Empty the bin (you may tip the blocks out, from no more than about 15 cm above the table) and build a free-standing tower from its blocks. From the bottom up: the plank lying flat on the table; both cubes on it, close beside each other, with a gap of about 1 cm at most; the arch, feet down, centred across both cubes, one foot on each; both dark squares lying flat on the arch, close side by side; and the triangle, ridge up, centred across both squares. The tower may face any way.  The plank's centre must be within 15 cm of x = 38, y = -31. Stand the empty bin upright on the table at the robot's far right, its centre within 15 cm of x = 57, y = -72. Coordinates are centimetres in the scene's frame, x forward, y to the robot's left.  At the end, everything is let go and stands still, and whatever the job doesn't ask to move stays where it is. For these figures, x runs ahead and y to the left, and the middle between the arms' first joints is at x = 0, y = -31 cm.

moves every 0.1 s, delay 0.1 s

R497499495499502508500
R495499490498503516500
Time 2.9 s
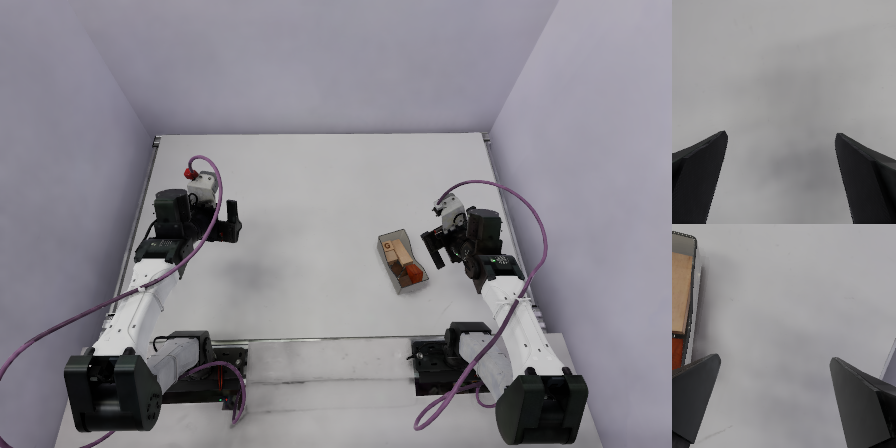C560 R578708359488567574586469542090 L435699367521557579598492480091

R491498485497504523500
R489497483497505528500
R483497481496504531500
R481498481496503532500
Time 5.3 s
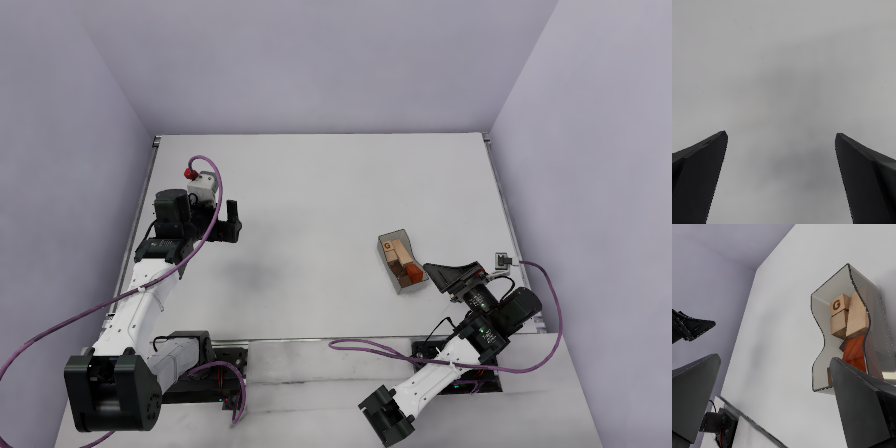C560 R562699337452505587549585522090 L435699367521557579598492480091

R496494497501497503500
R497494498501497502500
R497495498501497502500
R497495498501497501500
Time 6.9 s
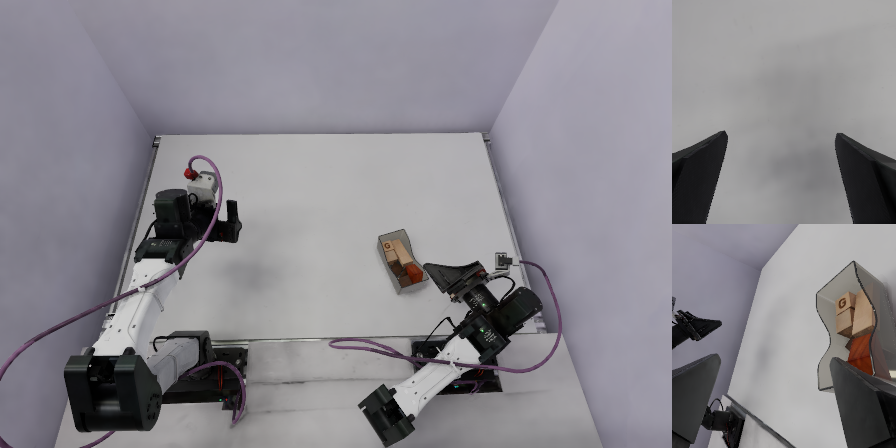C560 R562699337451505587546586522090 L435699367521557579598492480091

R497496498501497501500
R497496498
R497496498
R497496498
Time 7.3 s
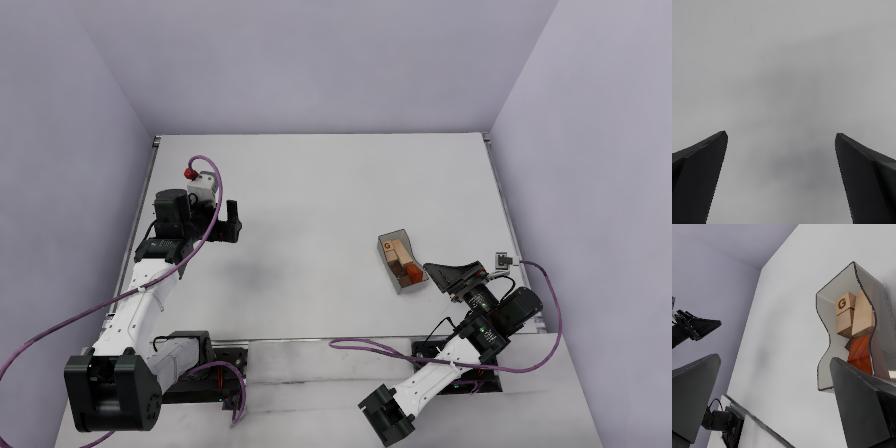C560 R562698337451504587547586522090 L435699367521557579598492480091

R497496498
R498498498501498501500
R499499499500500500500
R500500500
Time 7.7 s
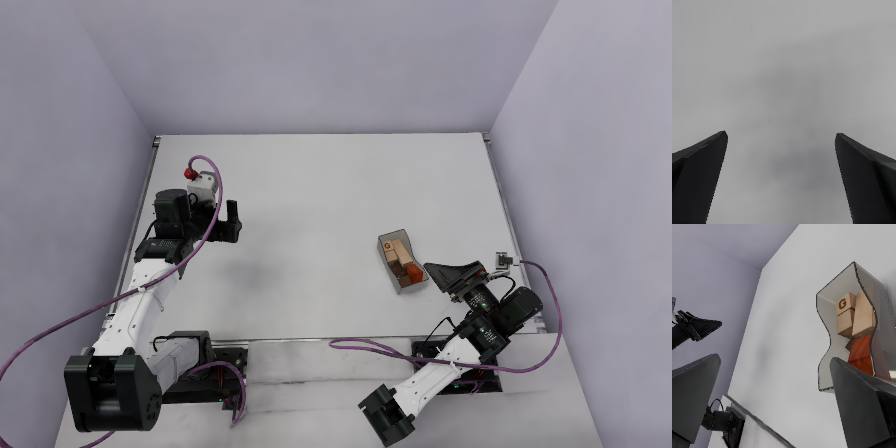C560 R562698337451504587546586522090 L435699367521557579598492480091

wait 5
R496503503495498494500
R492507507490497488500
R489508510487496482500
R494506512488499476500
R502505516491503472500
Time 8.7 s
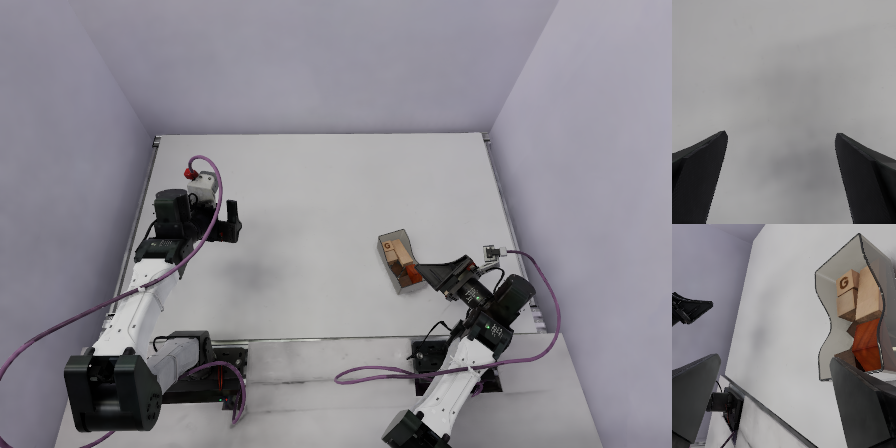C560 R556701337442518580551584518090 L435699367521557579598492480091

R507505517492504471500
R508506517494503471500
R509504517497502470500
R509503516499501470500
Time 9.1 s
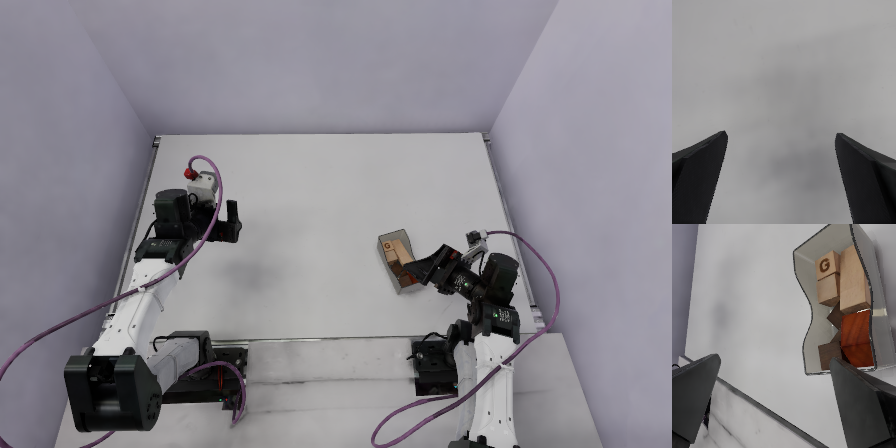C560 R554705339444541572569571513090 L435699367521557579598492480091

R509501516501500470500
R509500515503499471500
R509500515505498471500
R509499514506497472500
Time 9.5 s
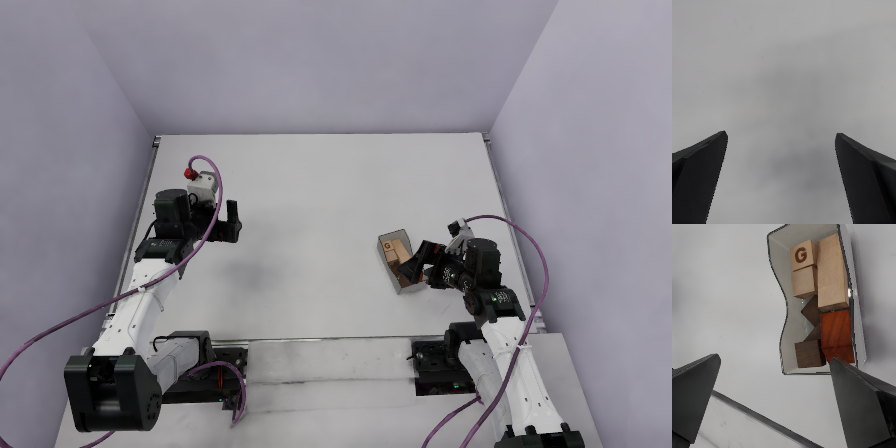C560 R553710340453558566585551516090 L435699367521557579598492480091

R508497514507495472500
R508495514509495473500
R507495514510494474500
R507495514511494475500
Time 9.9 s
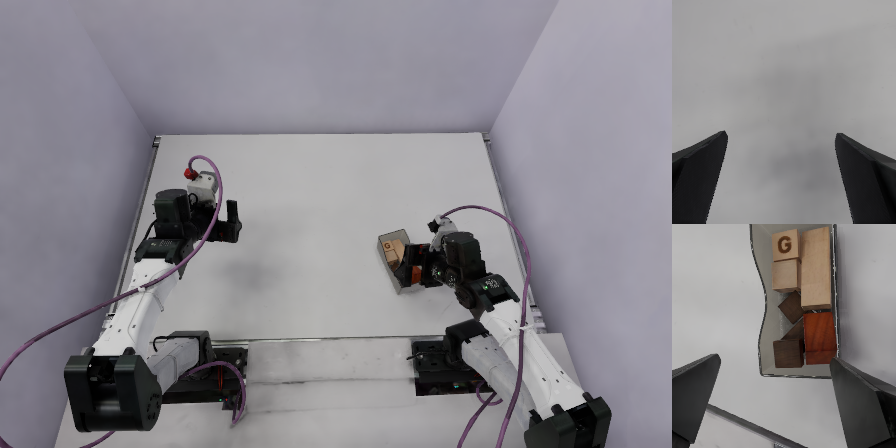C560 R553714341463569562593527526090 L435699367521557579598492480091

R507494515512494475500
R506493515511497483500
R505491516511500490500
R503490517510502497500
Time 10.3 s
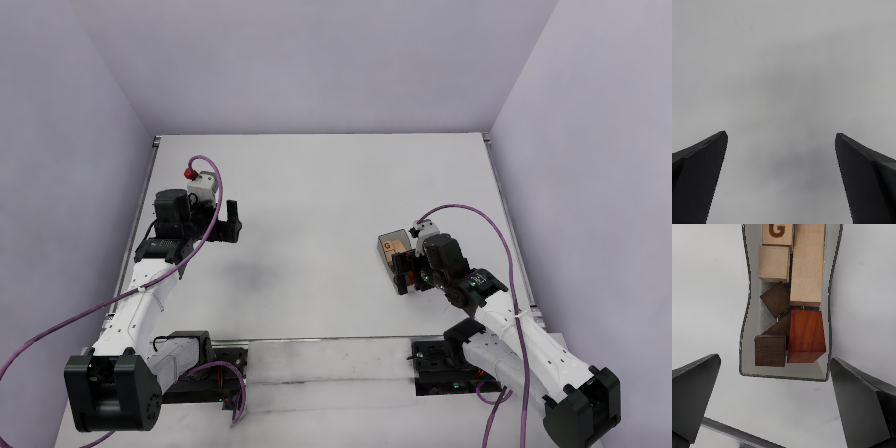C560 R554718341473575561593505536090 L435699367521557579598492480091

R501493516509503499500
R499497513508502501500
R499501510506502501500
R499501509505502501500
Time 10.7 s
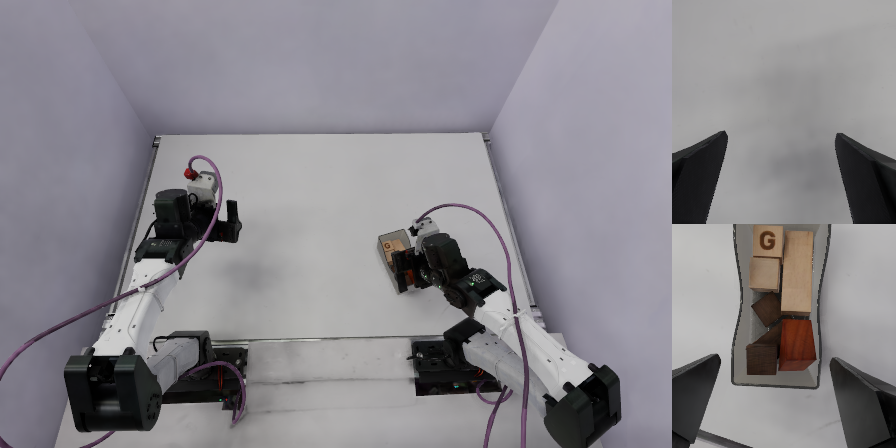C560 R554718343475572564593501536090 L435699367521557579598492480091

R499496509505502501500
R499494509505502501500
R499494508505502501500
R499494508504502501500
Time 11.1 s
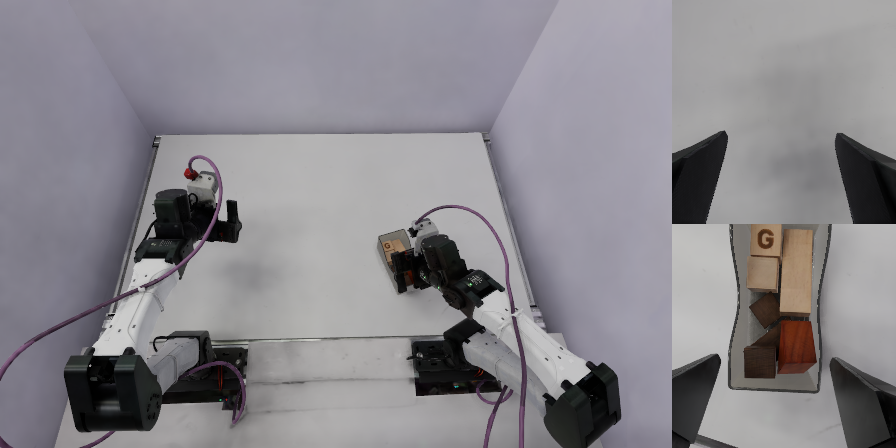C560 R554719343475572565594501535090 L435699367521557579598492480091

R499494507504502501500
R499494507504501501500
R499494507504501501500
R499493507505501501500
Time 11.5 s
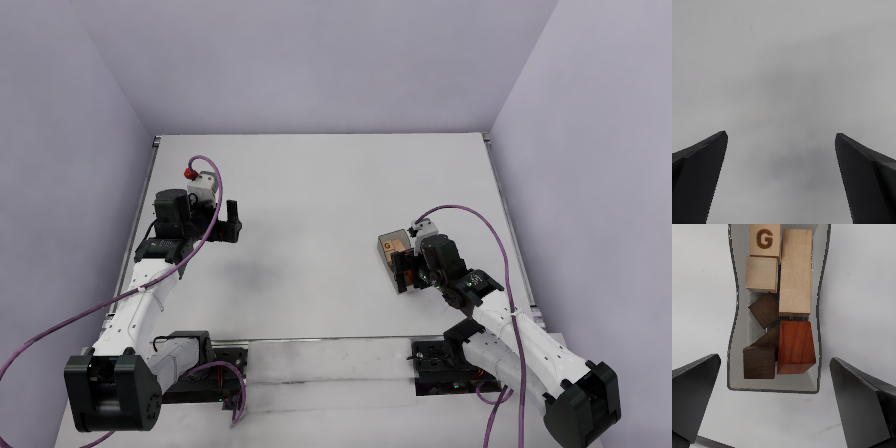C560 R554719343475572564594500535090 L435699367521557579598492480091

R499493507505502502500
R499493507504502502500
R499494507504502502500
R499494507504502501500
R498494506504501502500
R498494507504501502500
R499493507504502502500
R498494506504501502500
R498494506504501502500
R498494506504501502500
R498494506504501502500
R498494506504501502500
R498494506504501502500
R498494506504501502500
R498495505504501501500
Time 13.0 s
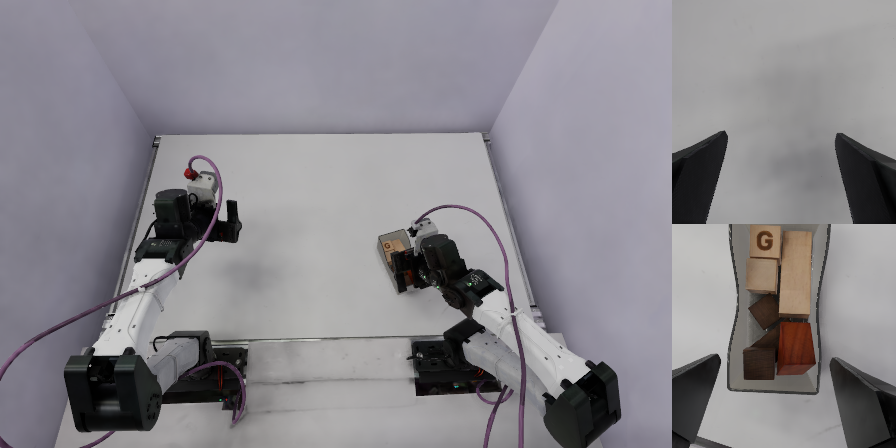C560 R554719344475572565593500536090 L435699367521557579598492480091

R499496504503501501500
R500498503
R501499502
hold
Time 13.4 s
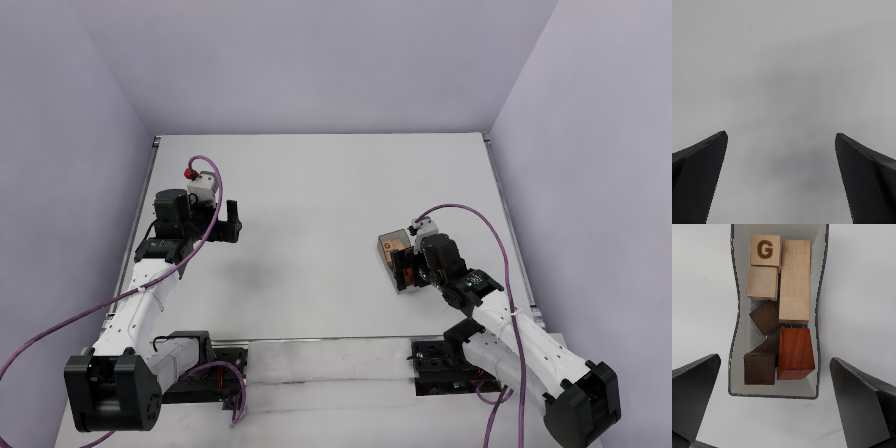C560 R554718345475570567594500535090 L435699367521557579598492480091

hold
hold
R500508501
R499516501
R499521501
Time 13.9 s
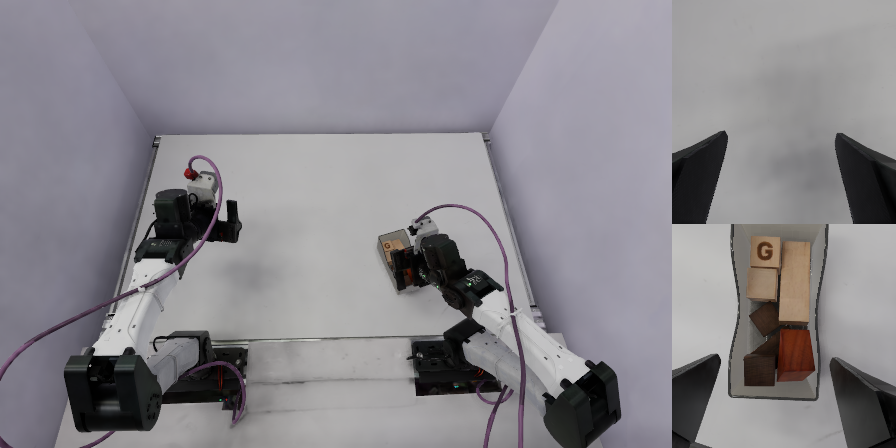C560 R554719345475570567594500535090 L435699367521557579598492480091

R498517503
R497512504
R496506505
R497505504
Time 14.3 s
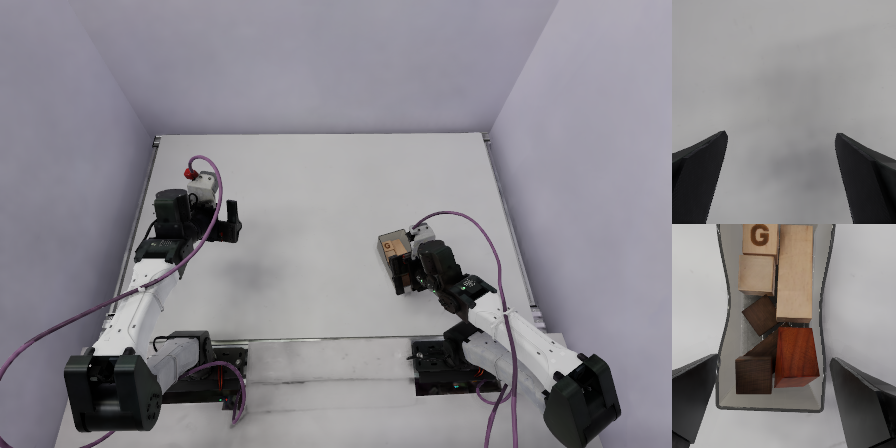C560 R554725345476571566594499535090 L435699367521557579598492480091

R497505503
R498507502
R499508502500502501500
R499508502
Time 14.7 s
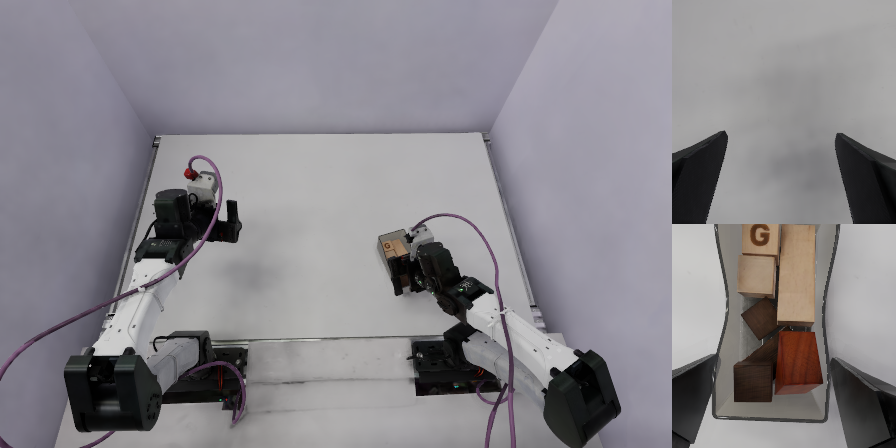C560 R554727345475570567594499535090 L435699367521557579598492480091

R498505502
R498503502
R498500502
hold
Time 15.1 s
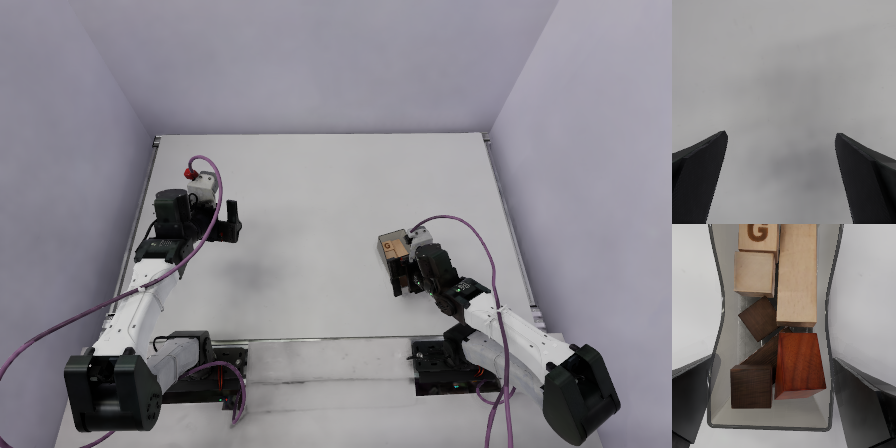C560 R554729345476570567594499535090 L435699367521557579598492480091

hold
hold
hold
R500500499500501500460
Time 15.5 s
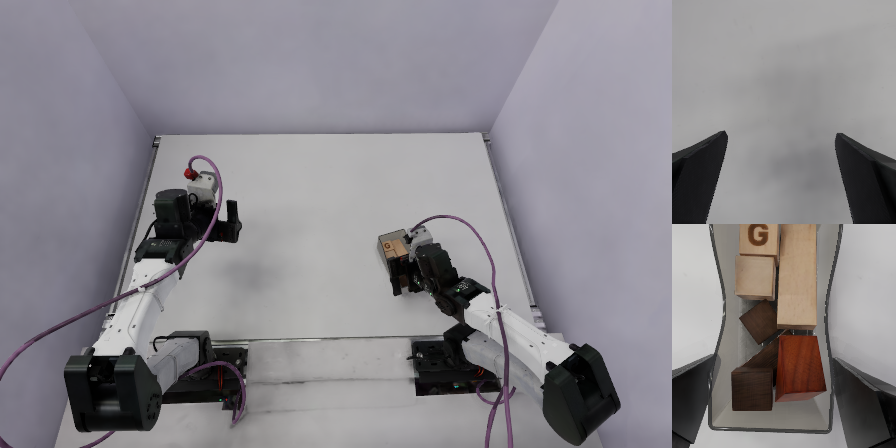C560 R553729346476569568594500534090 L435699367521557579598492480091

R500500499500501500460
R500500499500500500460
R501501499500500500460
R501501499499500500460
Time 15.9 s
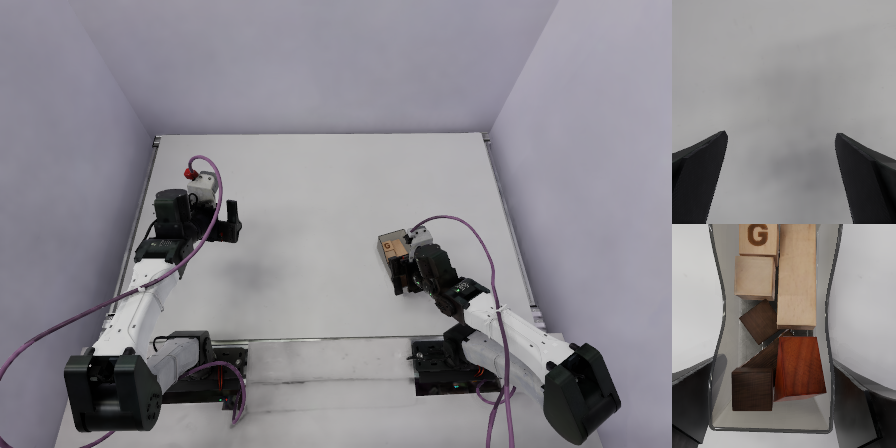C560 R553729346476569568594500533080 L435699367521557579598492480091

R506483505497496499490
R512466511495491498490
R518460518491484496490
R519458525489478495490
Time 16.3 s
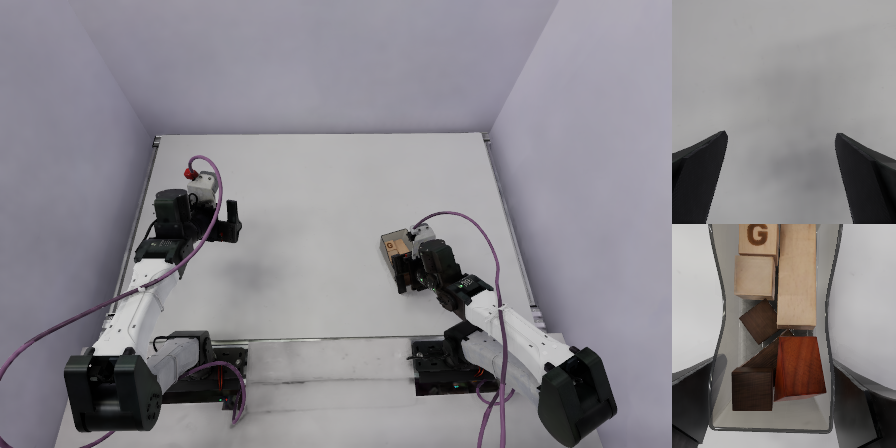C560 R557727347477573564594500534080 L435699367521557579598492480091

R514464529488472494490
R512471527486468493490
R511473527487467493490
R512469529489468494490
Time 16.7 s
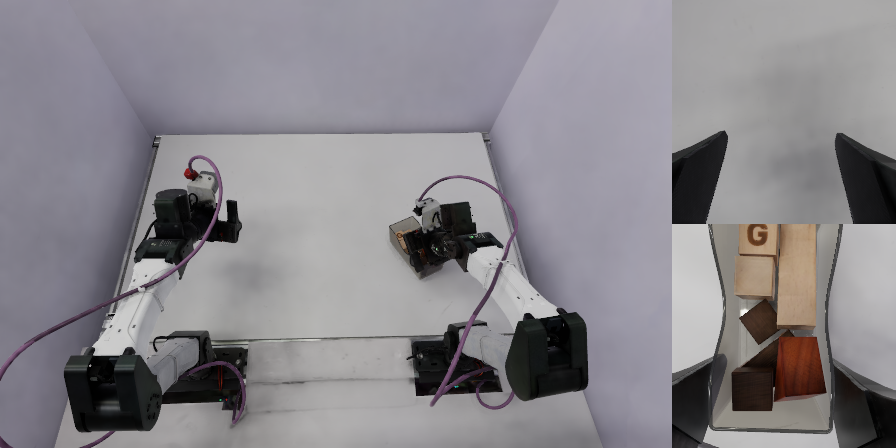C560 R565720356475585546588499548080 L435699367521557579598492480091

R512469531490469493490
R512471531489470492490
R512473528488471491490
R512474526487472490490
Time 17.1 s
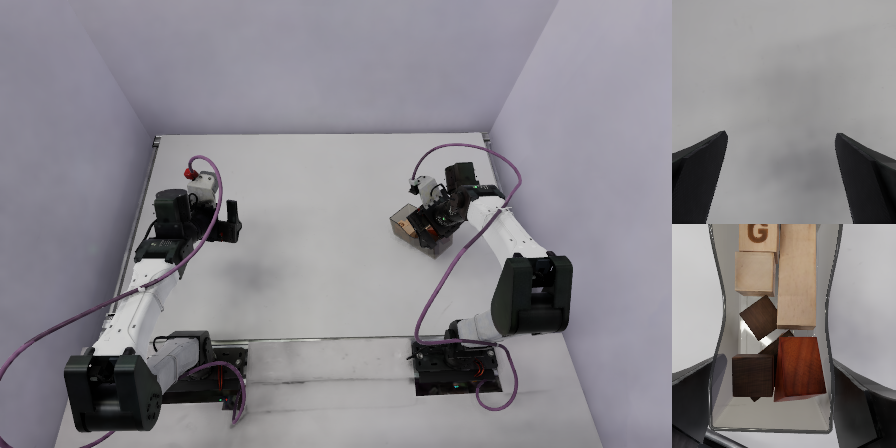C560 R570714368475592529573499569080 L435699367521557579598492480091

R512475522488474489490
R513475518488474487490
R509477513488474486490
R506477510487474485490
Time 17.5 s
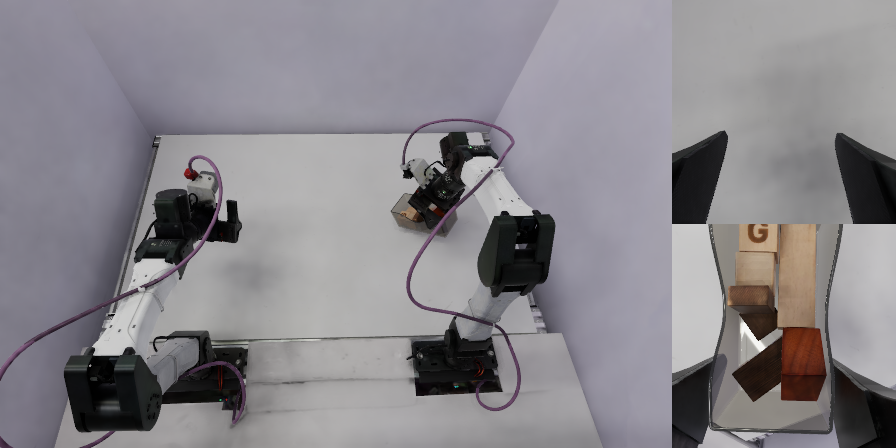C560 R573710381481597515555498583080 L435699367521557579598492480091

R501478506488474484490
R499479503488474483490
R498479499489475483490
R497479498490476482490
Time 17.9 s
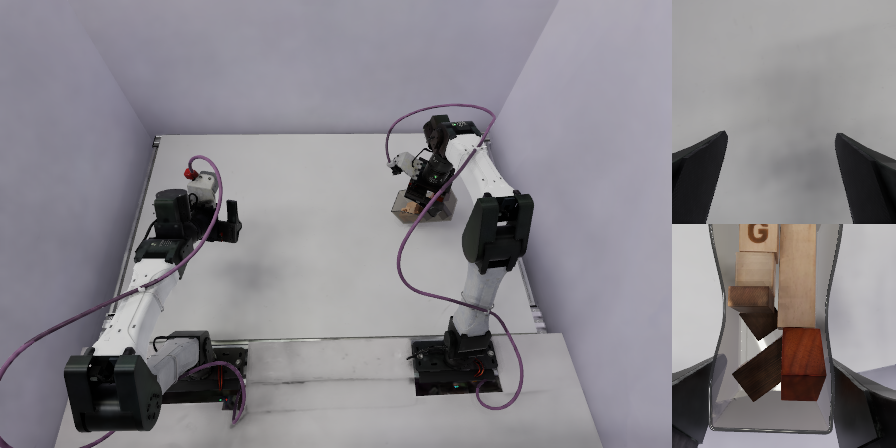C560 R572707388495600504534498594080 L435699367521557579598492480091

R496480497491476481490
R495480497492476481490
R495480498493476480490
R495480498494477480490
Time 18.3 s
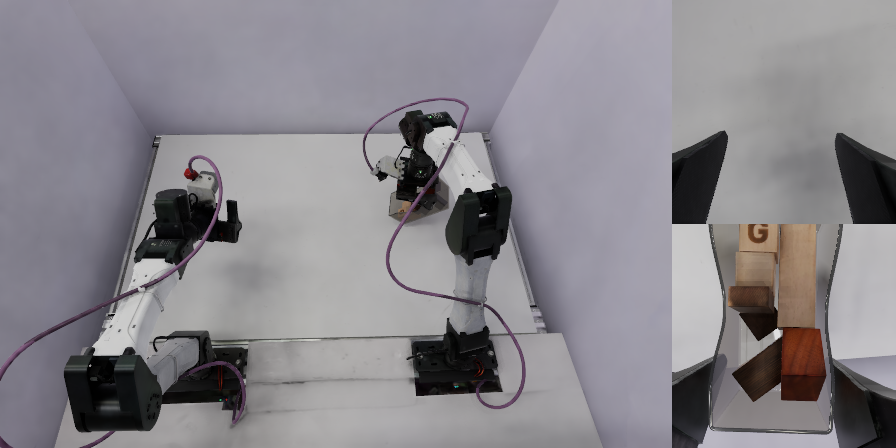C560 R567705392510599501512498599080 L435699367521557579598492480091

R495480498496477479490
R494480497497477478490
R493480496498476478490
R492480497500476477490
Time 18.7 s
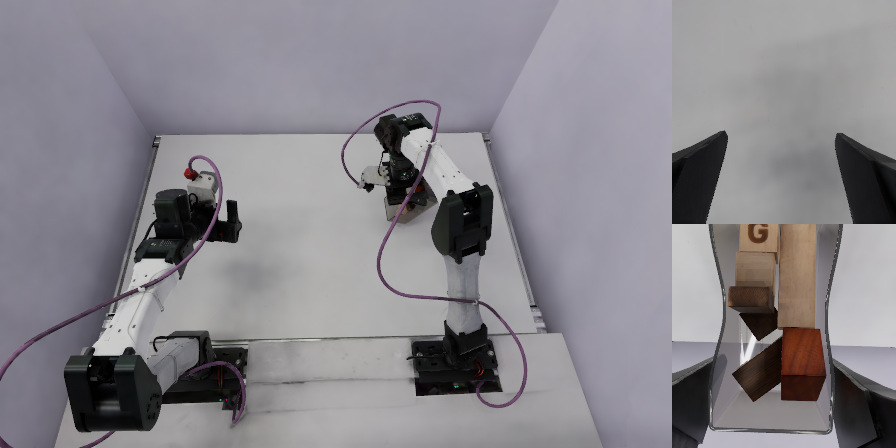C560 R561703394526596505490498599080 L435699367521557579598492480091

R493481497501477477490
R494483496502478476490
R495479496504479476490
R494474497507479476490
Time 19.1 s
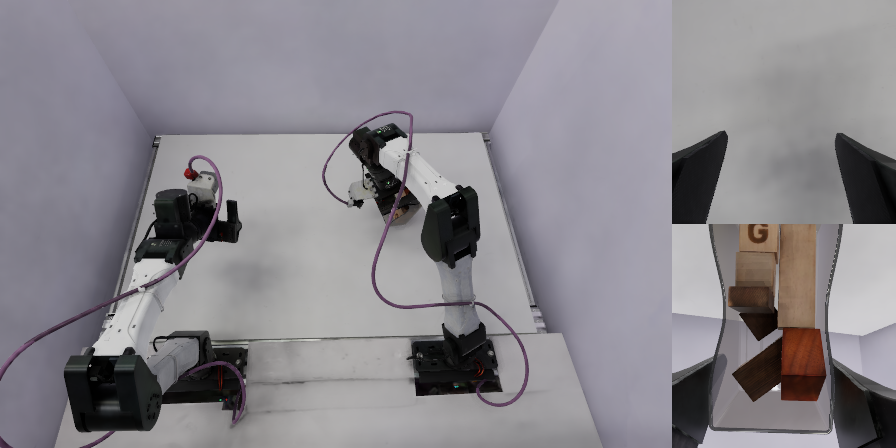C560 R555703393541590513468501595080 L435699367521557579598492480091

R496464497511481475490
R498455497514483474490
R502448497517486473490
R505445497518487472490
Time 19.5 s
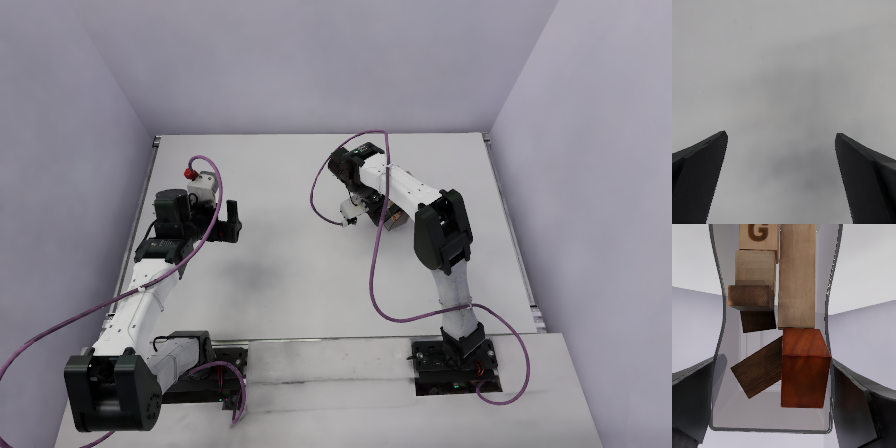C560 R548703392553580527451503587080 L435699367521557579598492480091

R518449495519491471490
R528452493520495470490
R540455492521499470490
R544455493522501471490
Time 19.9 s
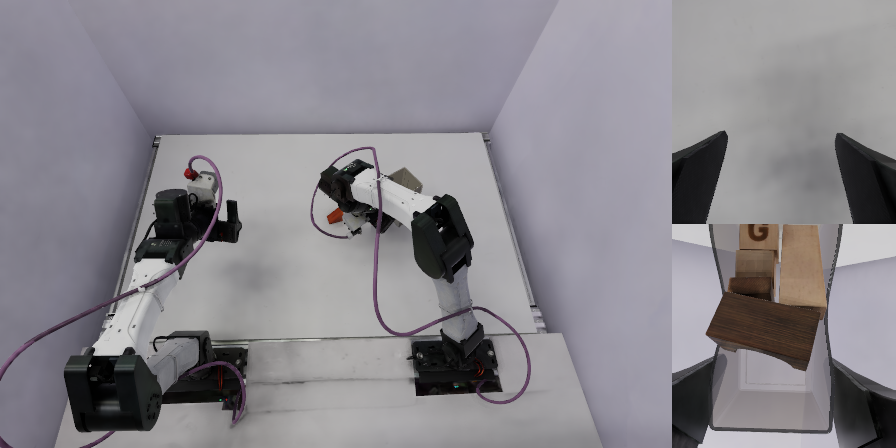C560 R549698390566562542443504582080 L435699367521557579598492480091

R544459494522502472490
R542460497520502475490
R537463498518502477490
R526465499514501483490
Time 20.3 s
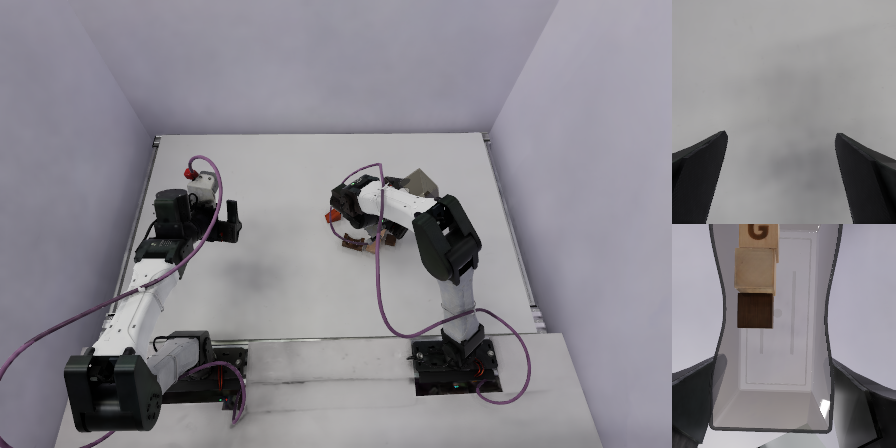C560 R560695387578540548446505584080 L435699367521557579598492480091

R520466499513500485490
R517468499511499486490
R518472498508500486490
R519474498507500486490
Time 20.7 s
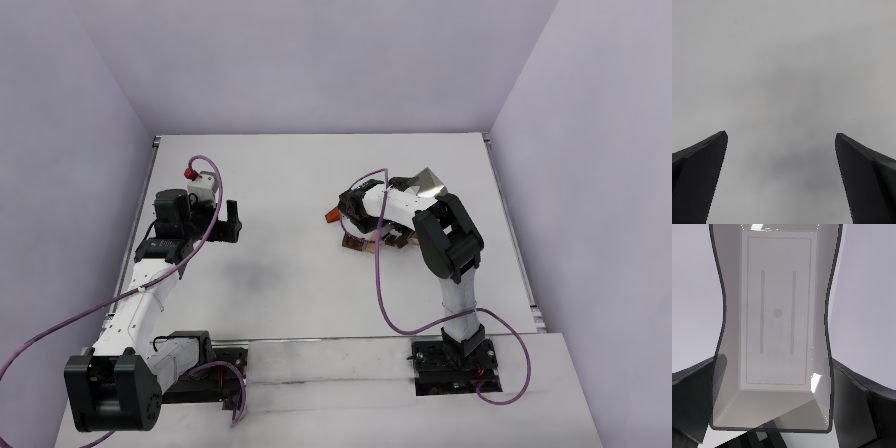C560 R565693387582527550447501585080 L435699367521557579598492480091

R517475499506500487490
R516477498504500486490
R515479498504500487490
R513480499502500487490
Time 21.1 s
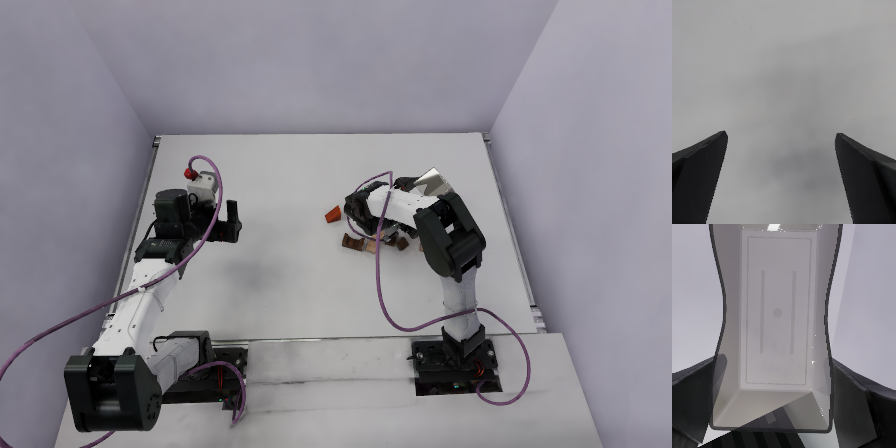C560 R569691387584520550449497586080 L435699367521557579598492480091

R510483499499499488490
R507485500497499488490
R505486500496498489490
R504485501496498490490
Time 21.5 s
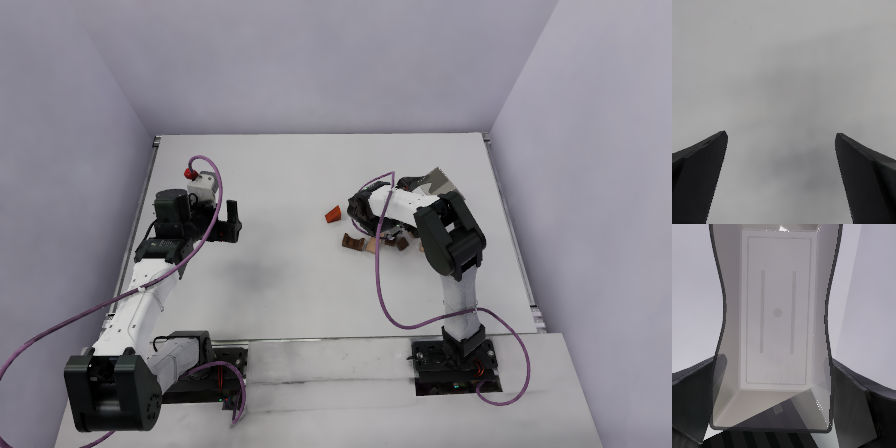C560 R571690386585515550450495586080 L435699367521557579598492480091

R504486502496498490490
R504486502496499491490
R504485502497499491490
R504485502496499491490
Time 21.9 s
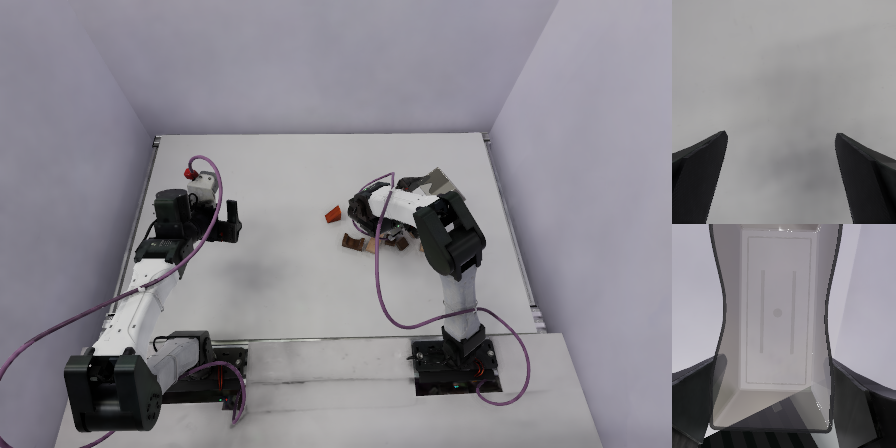C560 R571690386585515550450495586080 L435699367521557579598492480091

R503486502496499491490
R503485503496498491490
R503485503496498491490
R503485503496498491490
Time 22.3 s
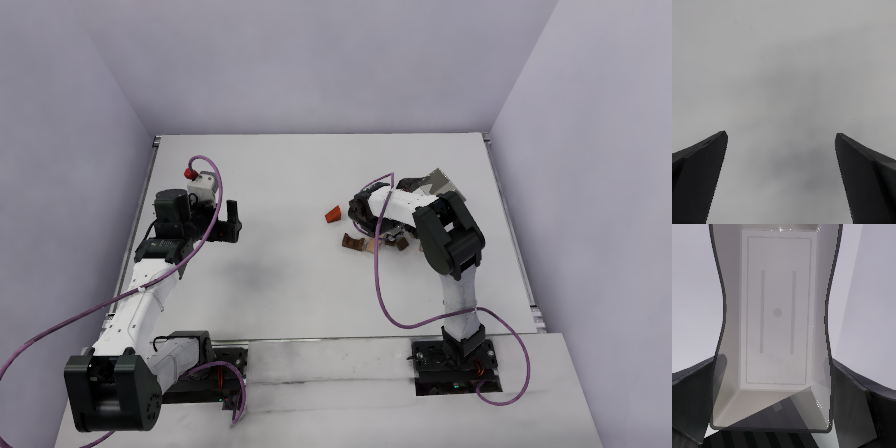C560 R571690386585515550450495586080 L435699367521557579598492480091

R504485502497499492490
R504484502497499492490
R504484502496499491490
R504484502496499491490
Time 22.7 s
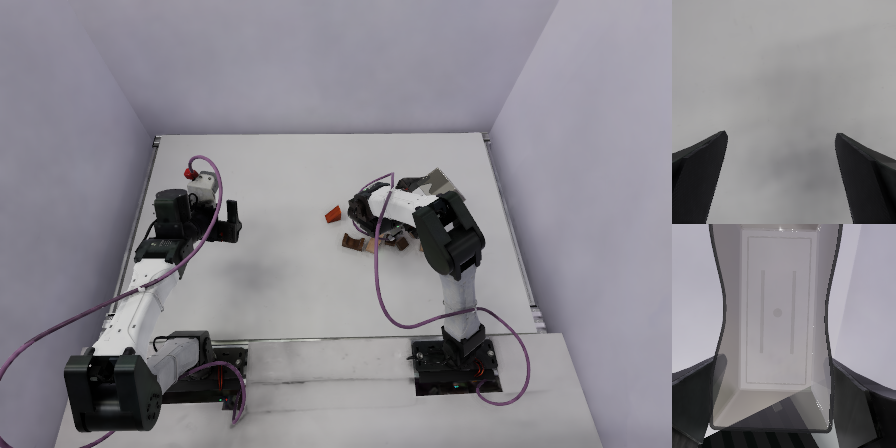C560 R571691386585515550450495586080 L435699367521557579598492480091

R504484502496499491490
R503485502496498491490
R503485503496498491490
R503485503496498491490
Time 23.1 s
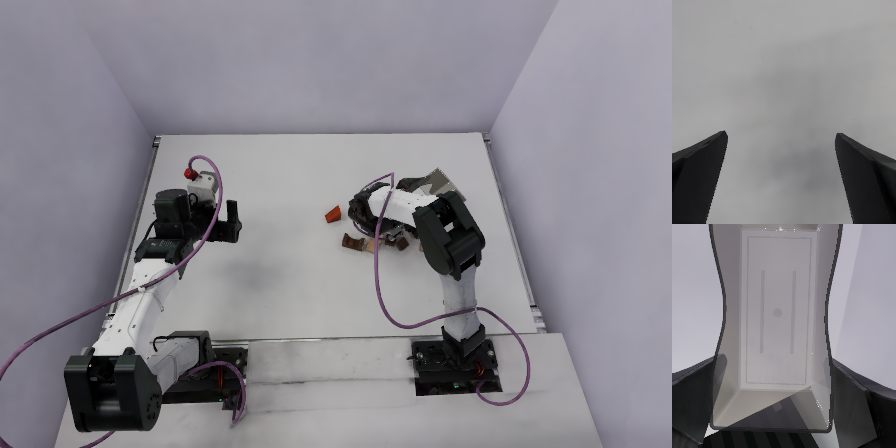C560 R571690386585514550450495586080 L435699367521557579598492480091

R503485502496499492490
R504485502496499492490
R504485502496499492490
R503485502496499492490
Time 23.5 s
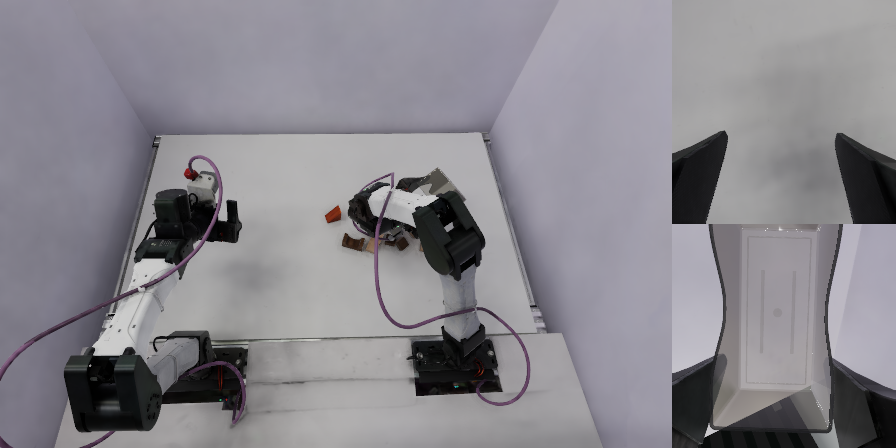C560 R571690386585514550450495586080 L435699367521557579598492480091

R503485502496499492490
R511473507499500495490
R517461512501502499490
R520456515505505506490
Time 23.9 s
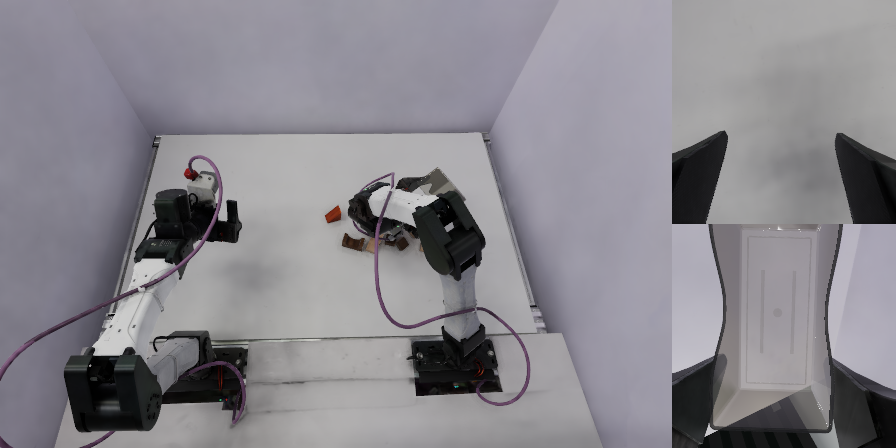C560 R571690387585515550450495586080 L435699367521557579598492480091

R520452515509508512490
R515461517510509516490
R514469518510509518490
R518479516508510518490
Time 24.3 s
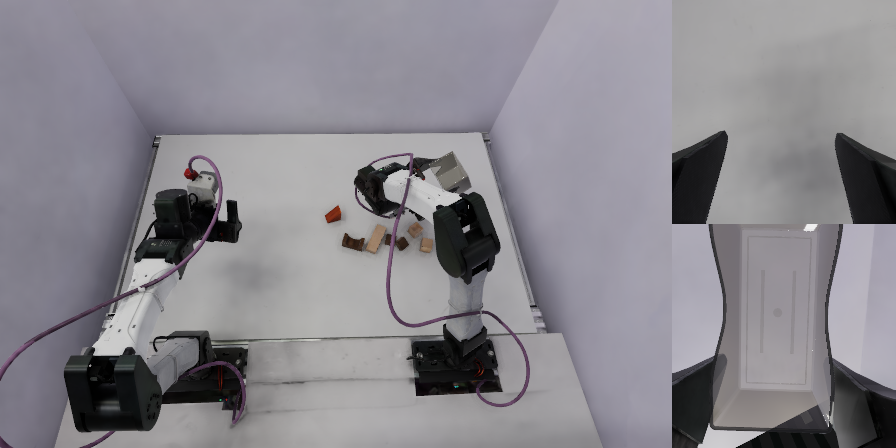C560 R575680392586522547458477588080 L435699367521557579598492480091

R521487516507511518490
R521494518507511519490
R519499518507511520490
R518502517507511520490
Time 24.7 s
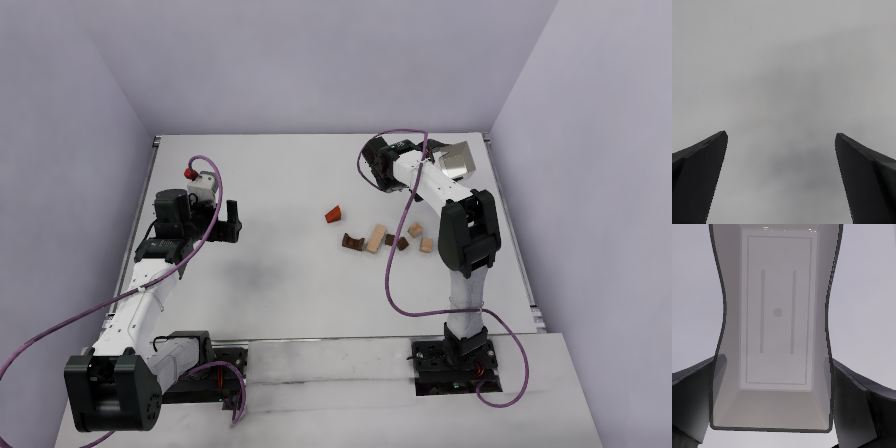C560 R580678399584535541474459587080 L435699367521557579598492480091

R518502516508511521490
R518504515509511521490
R518506513509511521490
R517507513510511521490
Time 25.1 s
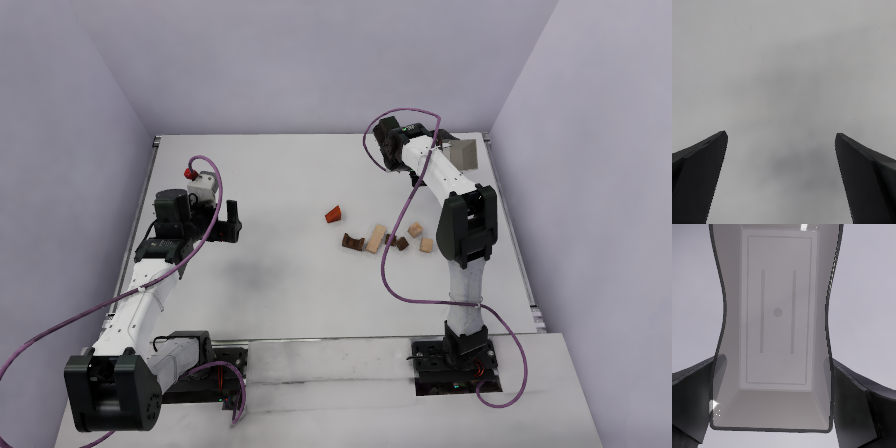C560 R584680406579549538493446584080 L435699367521557579598492480091

R516509514510511522490
R515510514511511523490
R515511515512511523490
R513512514513512523490
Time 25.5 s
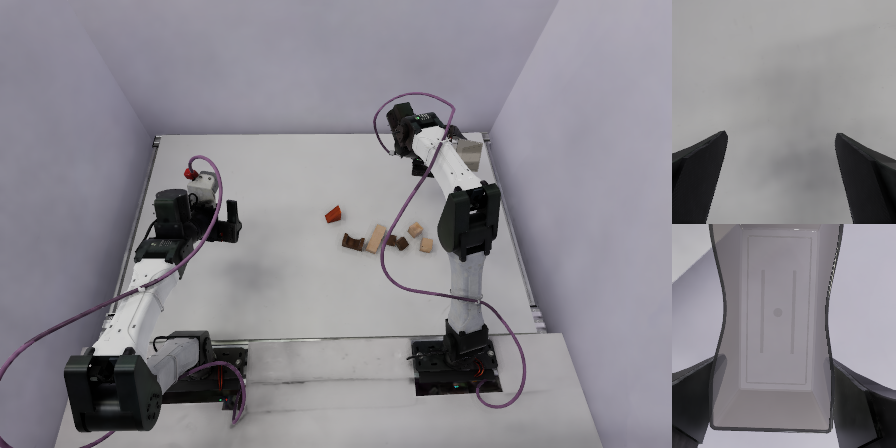C560 R588685411571561536514439578080 L435699367521557579598492480091

R512512516514512524490
R510512516515512524490
R510512516515512525490
R510512516515512525490
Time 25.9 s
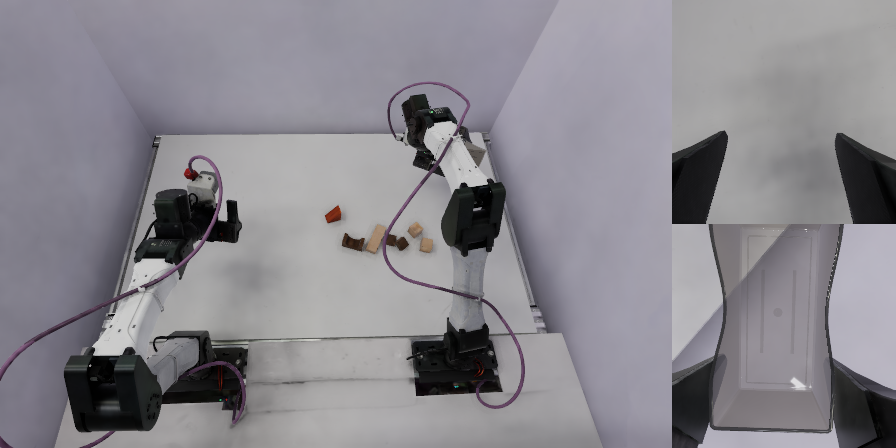C560 R591691415560571536536436568080 L435699367521557579598492480091

R509512518516512525490
R508513519517512525490
R506514519517512525490
R505516518517511525490
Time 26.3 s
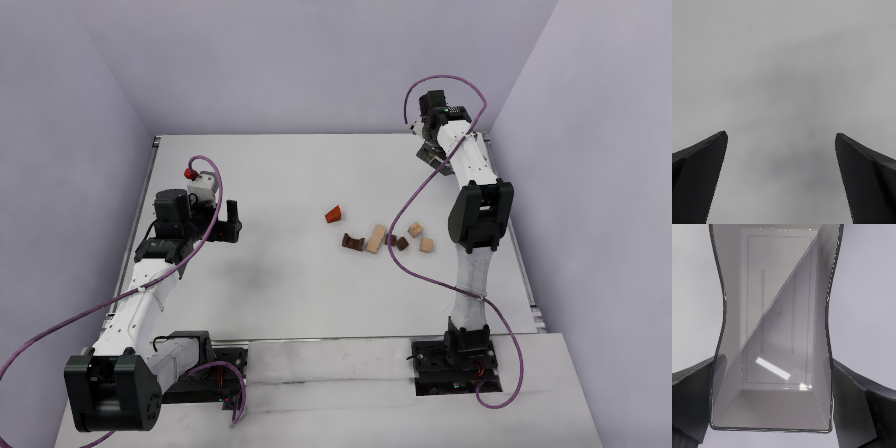C560 R594697419548579539558438554080 L435699367521557579598492480091

R505519516516511525490
R505519514516511525490
R505511516518511526490
R504505517520512526490
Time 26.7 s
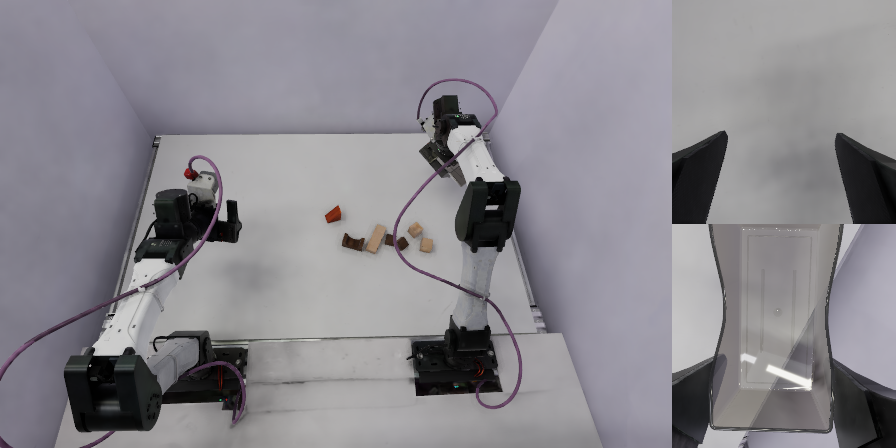C560 R596709422535584542575448541080 L435699367521557579598492480091

R503500518521512526490
R501495518523512525490
R500493519523511525490
R499495518523511526490
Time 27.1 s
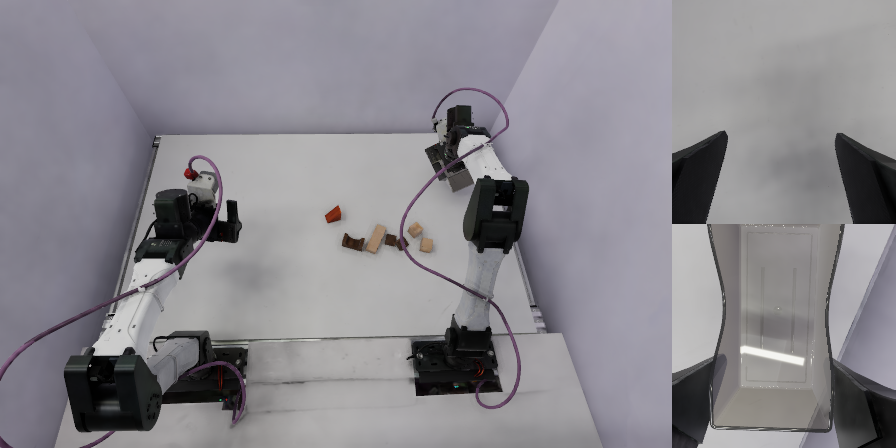C560 R597718424522585548590463524080 L435699367521557579598492480091

R499497518522511526490
R500499517522511526490
R499499516521511525490
R498498514518508520490
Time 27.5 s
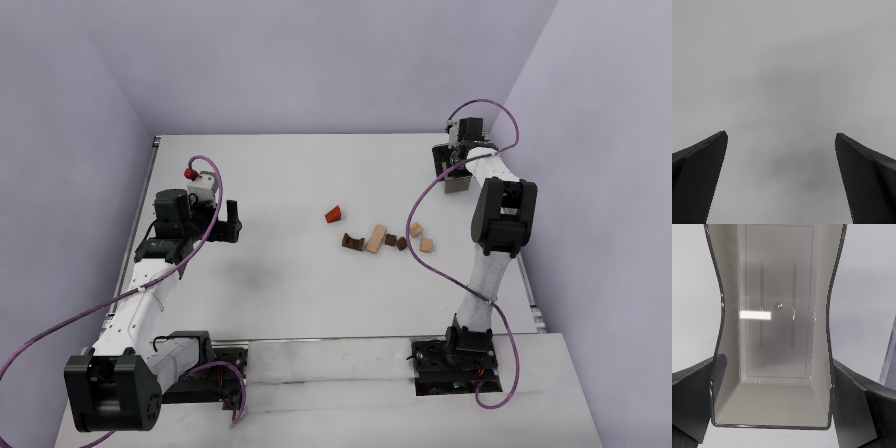C560 R598725426511580559598481507080 L435699367521557579598492480091

R498495513515505515490
R498493511512502510490
R498496508508501507490
R499498505506500506490
